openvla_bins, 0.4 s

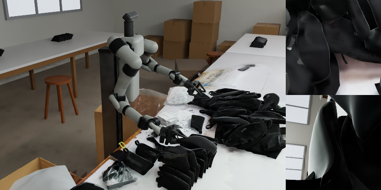R 215 232 1570, 86 28 -43, -20 96 22, 29. L 405 -13 2079, 81 54 -23, -45 32 -83, 89. Base. Camera 861, 0 -94 -34

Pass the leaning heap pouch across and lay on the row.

128 128 128 128 128 128 0 124 130 155 167 101 152 255 128 128 128
